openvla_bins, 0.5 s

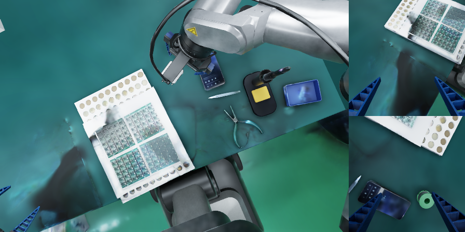R 30 -166 615, -14 9 99, -81 -59 -7, 94. L -436 240 563, 35 -46 81, 84 55 -5, 101. Camera 741, -8 -1 -100

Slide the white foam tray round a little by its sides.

120 131 123 131 125 151 240 128 129 128 121 122 141 255
